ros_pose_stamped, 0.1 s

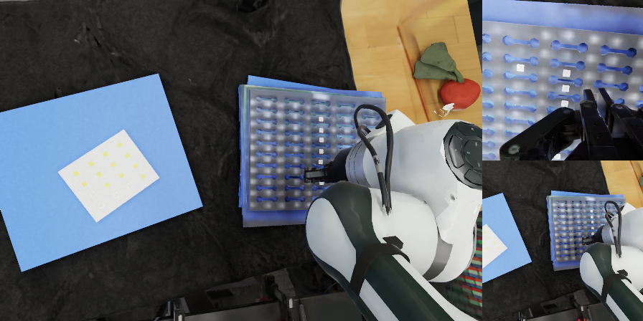R 494 -82 97, 1 -3 -100, -17 98 -3, 6. Camera 448 238 720, 10 -25 -96, 5 -96 26
pose: {position: {x: 0.4940, y: -0.0821, z: 0.0973}, orientation: {x: -0.086, y: 0.996, z: -0.016, w: 0.005}}
gripper: {position: 0.0059}

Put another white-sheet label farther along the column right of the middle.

pose: {position: {x: 0.5035, y: -0.1385, z: 0.0933}, orientation: {x: -0.047, y: 0.999, z: -0.001, w: -0.001}}
gripper: {position: 0.0004}
